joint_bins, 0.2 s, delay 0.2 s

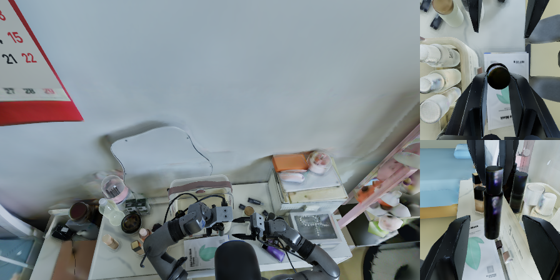R joints -29 -70 21 -30 68 8 41, 222 -29 237, 12 98 -14, 99 -12 1, 47. L joints -119 61 -64 -16 -64 74 -57, 228 27 258, -1 -46 -89, -100 2 0, 18. Camera -64 76 1107, 65 -4 -76, -7 -100 -1

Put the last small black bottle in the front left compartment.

115 142 138 128 123 137 116 132 128 128 128 128 128 128 128 0
